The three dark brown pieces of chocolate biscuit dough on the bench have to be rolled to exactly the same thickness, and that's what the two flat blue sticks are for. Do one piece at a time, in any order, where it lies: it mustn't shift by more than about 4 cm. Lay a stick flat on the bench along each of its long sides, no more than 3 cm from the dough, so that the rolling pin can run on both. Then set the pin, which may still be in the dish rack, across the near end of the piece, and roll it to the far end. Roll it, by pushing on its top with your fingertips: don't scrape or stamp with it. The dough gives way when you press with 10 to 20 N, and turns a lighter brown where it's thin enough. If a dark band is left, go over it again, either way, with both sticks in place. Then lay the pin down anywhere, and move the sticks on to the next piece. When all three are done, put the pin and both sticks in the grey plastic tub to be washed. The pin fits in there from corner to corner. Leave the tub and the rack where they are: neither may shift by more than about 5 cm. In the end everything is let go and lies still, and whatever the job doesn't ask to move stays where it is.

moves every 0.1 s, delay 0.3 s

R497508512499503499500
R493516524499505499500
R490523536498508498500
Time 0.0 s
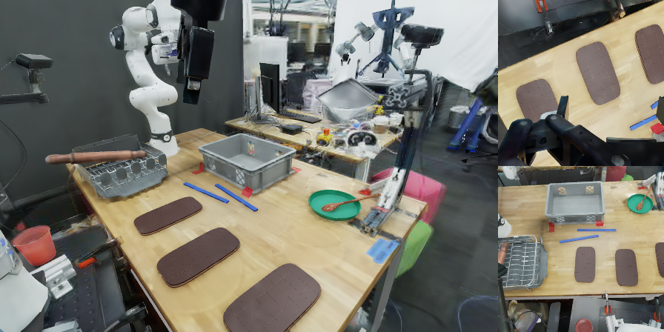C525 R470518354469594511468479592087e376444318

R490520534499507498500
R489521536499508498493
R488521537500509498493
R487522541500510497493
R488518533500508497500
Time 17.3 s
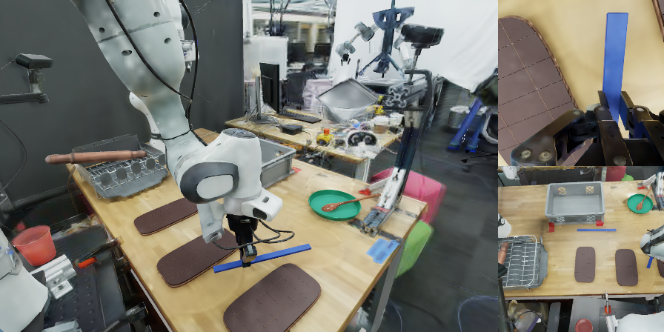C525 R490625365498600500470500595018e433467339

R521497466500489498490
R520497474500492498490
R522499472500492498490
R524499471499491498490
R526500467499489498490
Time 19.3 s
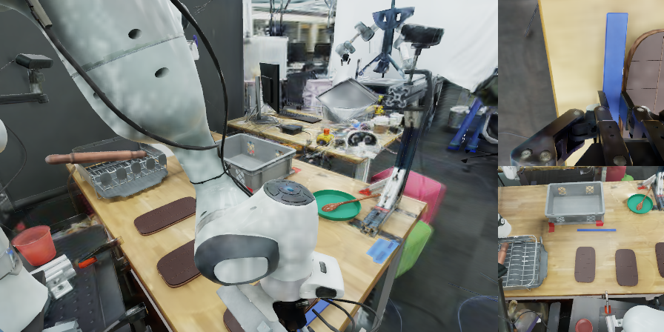C525 R510632322500600501438499578018e442476315

R507492497
R506491499
R506491500
R506490500
R505491500
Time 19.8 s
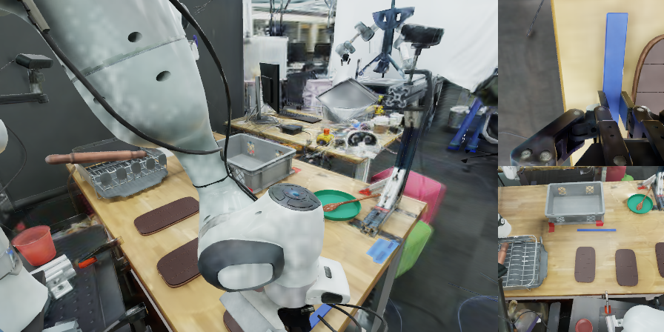C525 R511632320500600501437499577018e442476314

R502492500
R500493500
R498495500
R497495500
R497496500
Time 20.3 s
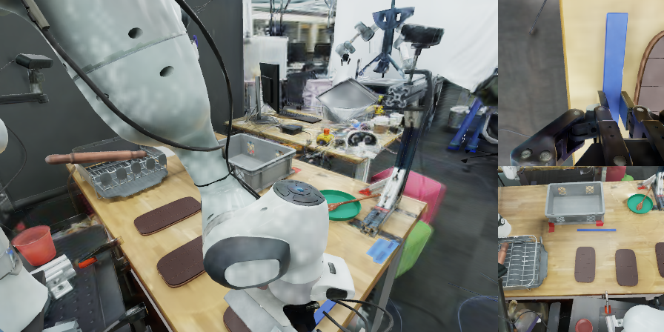C525 R513631320501600500435500576018e442476313

R497497500
R497499500
R496500500
R496500501
R497500500
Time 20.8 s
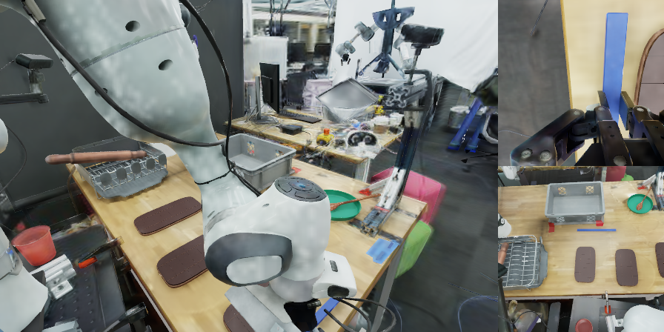C525 R513630320501600500436501577018e441476313

hold
hold
hold
hold
hold
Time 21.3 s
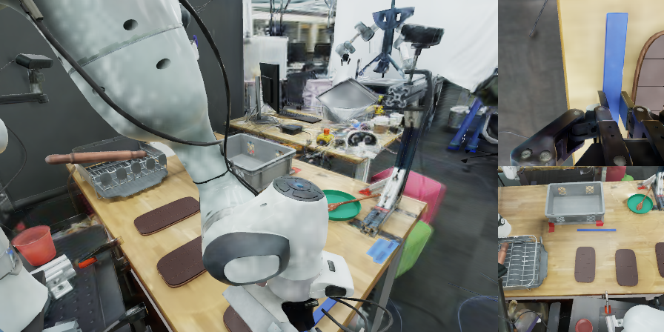C525 R512630320500600499436500577018e441476313

hold
R500505499
R499510499501499500490
R499513499
R500516499
R502518499
R503519499
R504517499
R505515498
R506513498
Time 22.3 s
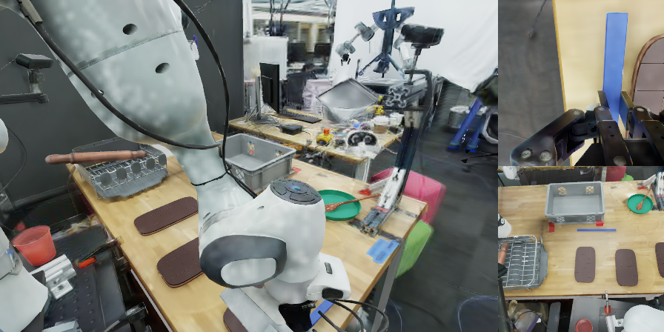C525 R511632320500600500436500577018e441476313

R507511498
R507511498500499499514
R507510498500499499509
R507510498499499500509
R506508499
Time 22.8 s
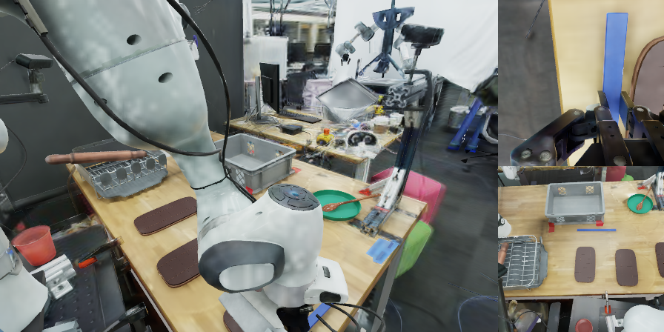C525 R510633320500600500436499577018e442477313

R505505500
R503502501
hold
R499498500
R498498499
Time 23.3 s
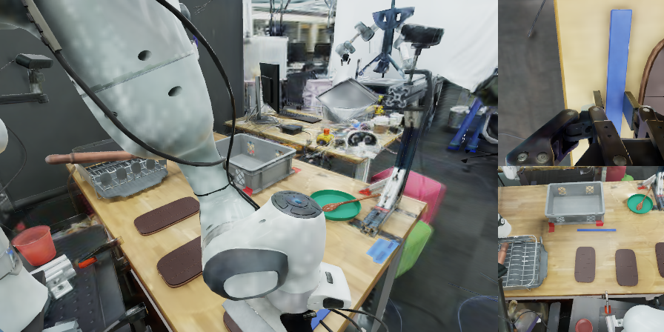C525 R512636320500600500436500577027e444479313

R497498499
R497498499
R497494499
R498491499
R498477500
R498463500
R495453518501493500500
R490448538501487500500
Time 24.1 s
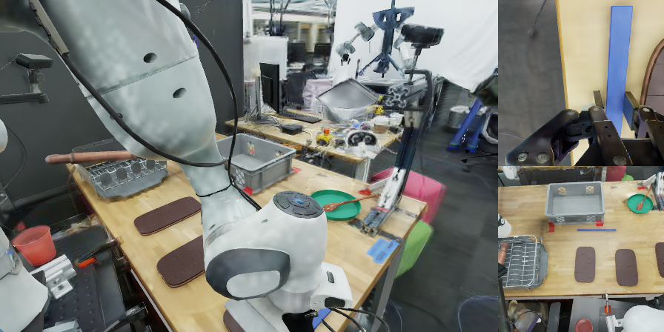C525 R513636320500600500435500576027e444479314

R484458551502483501500
R479470555501482501500
R479481552501482501500
R482489536500486501500
R484491534500486501500
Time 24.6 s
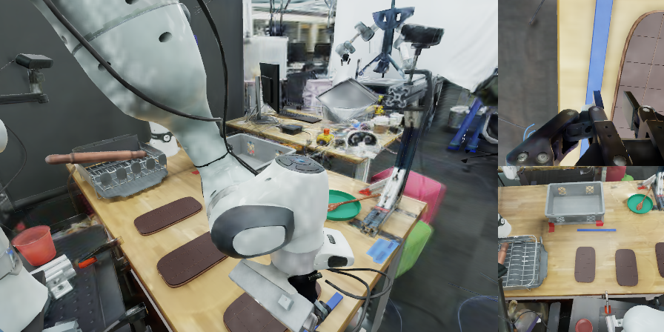C525 R514622331501600500425501567027e439472317

R486491535500485500500
R486489541500483500500
R487489533500487500500
R487489534500486501500
R487488535500485501500
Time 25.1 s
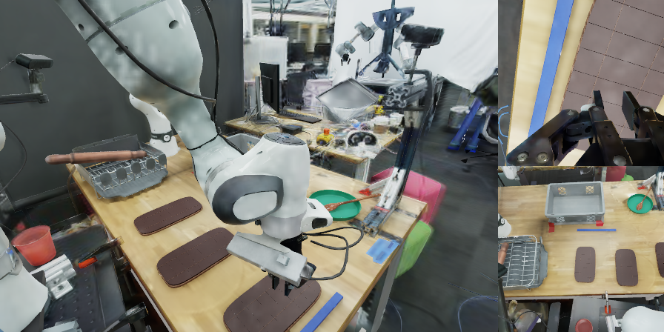C525 R511621345501600500415501553027e437470322

R487488541500482500500
R490489532500486500500
R490489534500486500505
R491490536499485500505
R492489541499483500500
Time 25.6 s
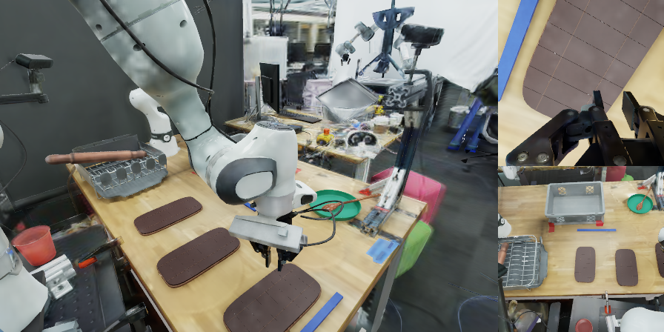C525 R507619361500600501406500534027e437469327

R494490533499487500500
R495491536500486500500
R495492537500485500500
R495493543500483500500
R496495534500487500500
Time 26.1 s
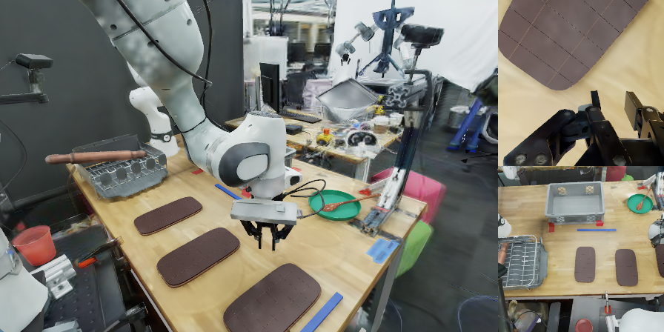C525 R505617375500600500402500518032e436469332

R496497538500486501500
R496499540501485501500
R496501546501483501500
R498502537501487501500
R498503539501486501500
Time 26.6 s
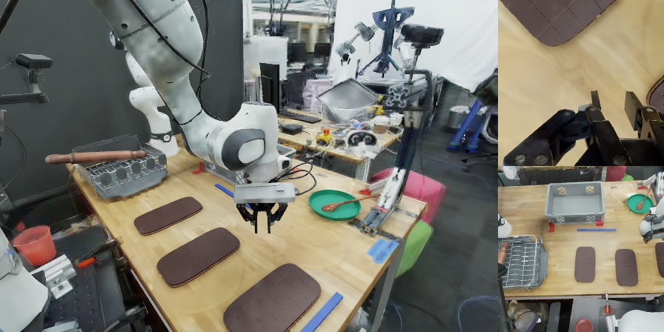C525 R502615387501600499400501501032e436469336

R498503542501485501500
R497502548501483501500
R498502539501487501500
R498502541501486501505
R498502542501485501505
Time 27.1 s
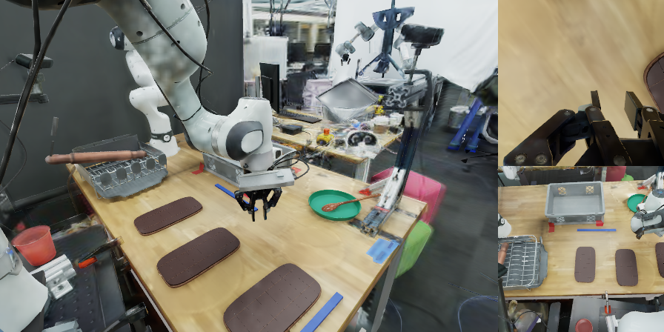C525 R500615402501600499402501480032e437472341

R497502548501483501500
R498502539501487501500
R498503541501486501500
R498504543501485501500
R498504549501483501500
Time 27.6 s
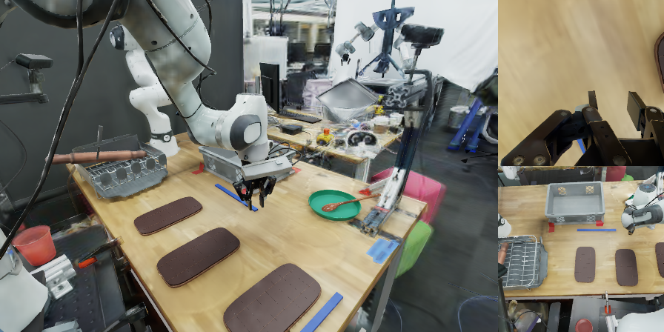C525 R498615415501600499407501464037e439475346

R498503540501487501500
R498504539501488502500
R499505536501488502500
R500505534502488502500
R500505532502490501500
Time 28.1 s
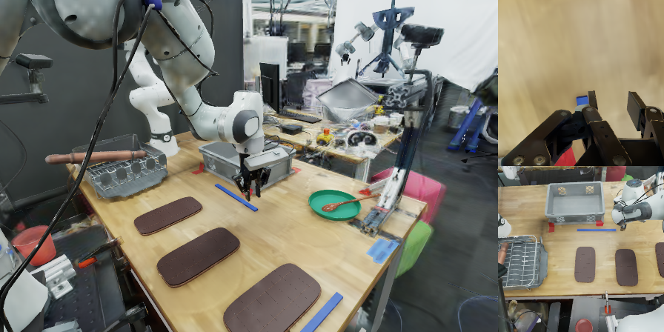C525 R496615430501600499415500447037e440481353

R500505528502492501500
R500503521501494501500
R501505516501496501500
R501507512501497501500
R501509510501498501500
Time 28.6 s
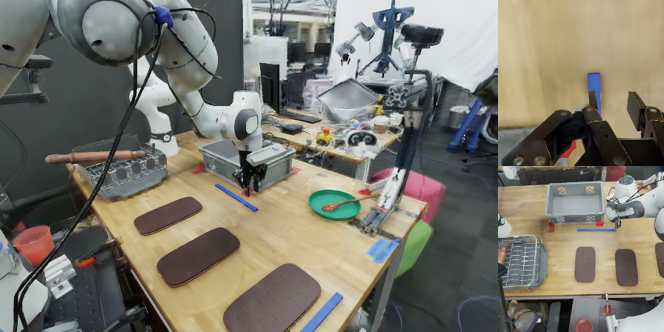C525 R495617439501600499422500438037e441485357

R501510509501498502500
R501510509
R502510508
R502507508
R502504507
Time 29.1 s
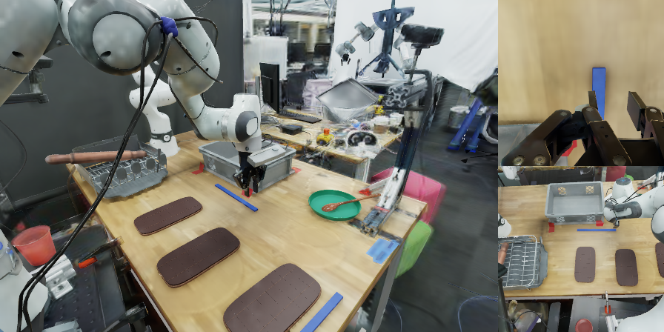C525 R495620441501600499424500436037e442488359

R502502506
R502500505
R502500504
R502500504
R500501503
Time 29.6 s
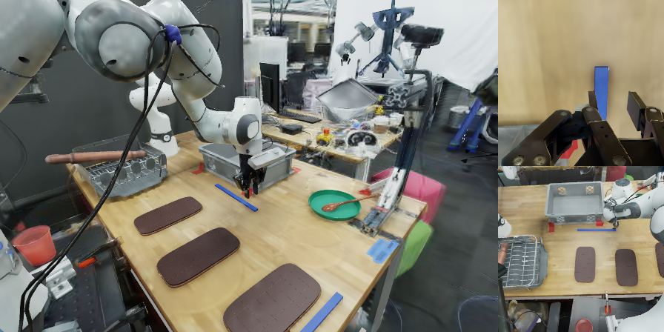C525 R495621442500600499424500435037e443490359

R499501503
R498500502
hold
hold
hold
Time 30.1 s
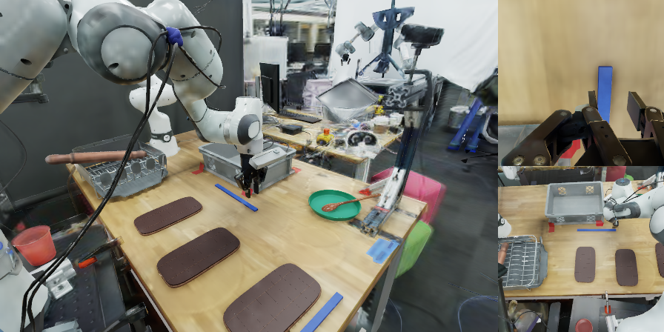C525 R496622443500600500424500435037e443491360

hold
hold
hold
hold
hold
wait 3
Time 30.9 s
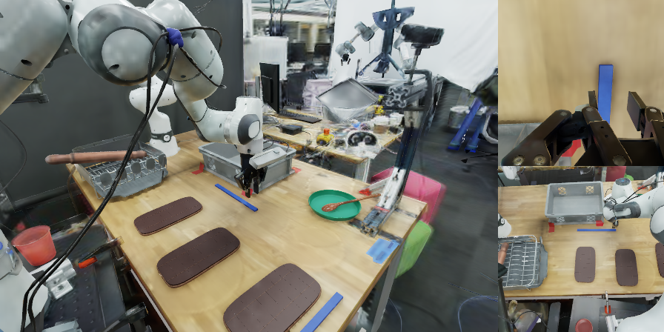C525 R496621443500600500424500435037e443492359

R499513499500499500500
R498526498
R498538499
R501546500
R504538503
R507528505
R508516507501500497500
R508508507501500497500
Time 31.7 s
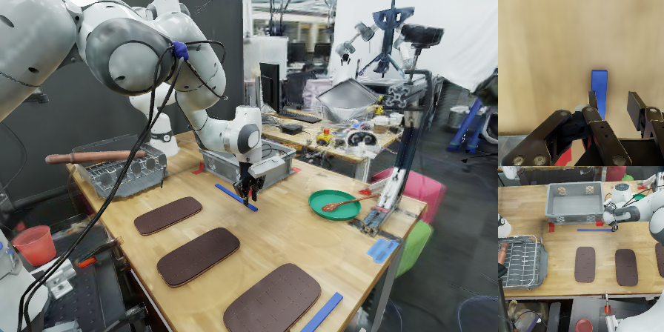C525 R493632441497600499425497434037e445496360

R506506506501500497500
R506506505501500497500
R507505505501501497500
R507505504501501497500
R506504504
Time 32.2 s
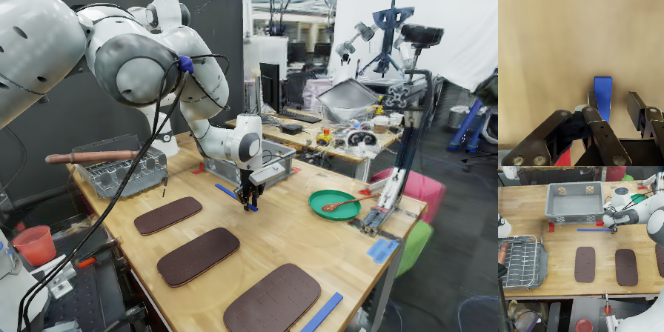C525 R493635442497600500425498434037e446499361

R506504505
R505503504
R503502503
R502501502500501500463
R500500501500501500463
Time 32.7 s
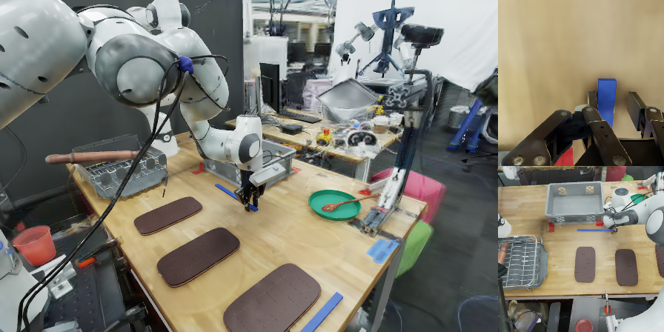C525 R495636442500600500425500433037e446500362

R500500500500501500465
R498501499500501501481
R498501499500501501482
R498501499500500501482
R498501499500500501482
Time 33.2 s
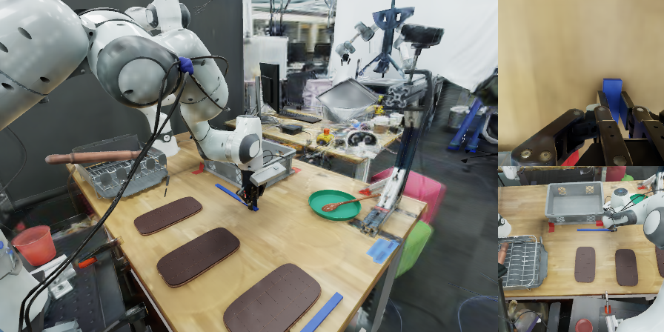C525 R496636443501600501425501434018e445500363

R498501499
R498501499
R498501499
R498501499
R498501499
R498501499
R498497499
R498494499
R498484499
R498474499
R496460489499504500490
R494446480499508500490
R490449464499514500490
R484457451498518500490
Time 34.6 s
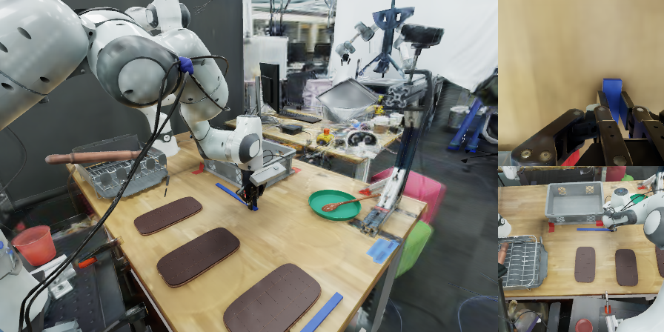C525 R496635444500600501424501435018e445498361

R482469451498517500490
R480478450499518499490
R480482450500520499490
R483484455500518498490
R484483453500518498490
